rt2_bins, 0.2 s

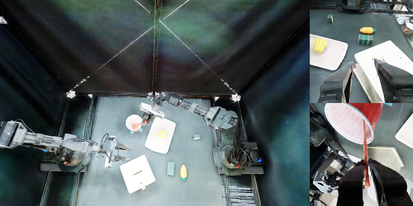R 163 59 160, -47 53 -71, -19 -84 -51, 4. L -18 126 192, -7 -92 -38, -99 3 13, 33. Camera -163 7 1121, 43 -1 -90, 1 -100 2

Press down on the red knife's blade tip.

0 126 120 150 129 114 142 255 133 122 130 140 120 129 153
